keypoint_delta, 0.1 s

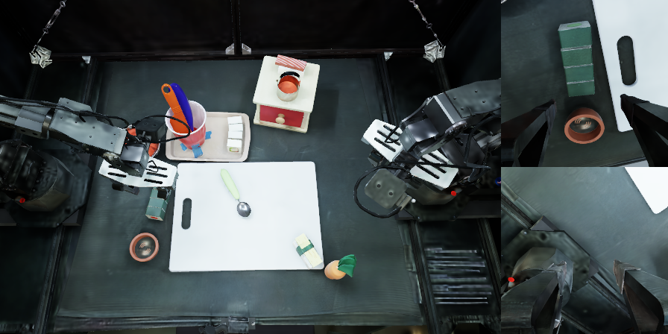R 263 606 255, 2 100 1, -78 0 63, 42. L -224 734 261, 3 100 0, 98 -3 -19, 59. Camera 843, 0 91 40, 100 0 0

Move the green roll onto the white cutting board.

R500500500496500503503500497 L495519505499502502489499494
